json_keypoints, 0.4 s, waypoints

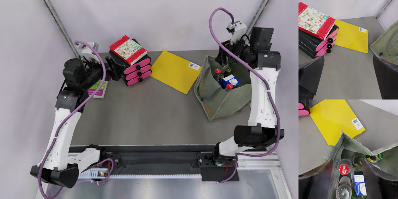R 386 -295 361, 77 33 -55, 41 -91 3, 54. L 318 180 393, 86 -49 -16, -42 -85 32, 86. Camera -172 13 959, 49 3 -87, 0 -100 -4
{"right": {"points": [293.5, -334.3, 426.7, 371.1, -261.4, 360.1, 401.2, -329.2, 362.3]}, "left": {"points": [215.0, 238.3, 412.9, 295.7, 134.8, 410.5, 340.4, 224.9, 376.3]}}

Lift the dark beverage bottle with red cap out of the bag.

{"right": {"points": [299.3, -335.6, 400.9, 362.9, -258.6, 324.9, 398.4, -323.2, 324.9]}, "left": {"points": [215.2, 239.4, 413.4, 297.2, 137.0, 411.0, 340.7, 227.7, 376.7]}}
